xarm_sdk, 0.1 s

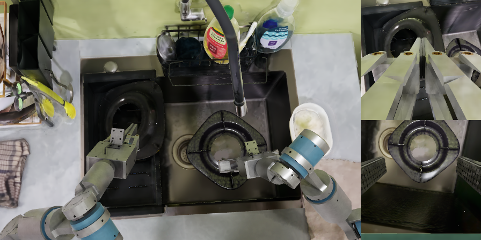R 455 -153 21, 26 7 -96, 13 -99 -4, 92. L 523 125 149, 54 -18 -82, -20 -98 8, 0. Camera 281 25 1151, 25 -2 -97, -7 -100 0
right.set_servo_cartesian([454.9, -152.6, 20.6, -177.7, -15.3, 6.6])
right.set_gripper_position(841)
left.set_servo_cartesian([523.3, 124.9, 149.1, 174.1, -34.5, -8.4])
left.set_gripper_position(0)

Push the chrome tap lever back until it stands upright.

right.set_servo_cartesian([470.2, -147.2, -21.9, -176.9, -15.2, 4.0])
left.set_servo_cartesian([549.1, 83.6, 162.4, 173.3, -42.7, -9.4])
